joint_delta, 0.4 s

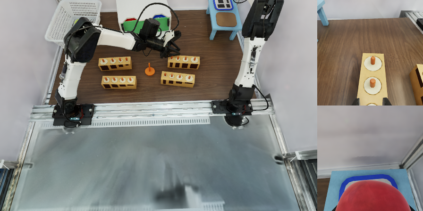R joints -5 134 124 -27 0 1, 645 -453 177, 78 -6 -62, -8 -100 0, 63. L joints -53 131 90 11 36 18, 284 -138 105, -5 -92 -39, -100 5 1, 23. Camera -291 -23 746, 39 -1 -92, -3 -100 0

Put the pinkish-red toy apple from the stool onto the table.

R500498510498500499460 L500500500500500500501
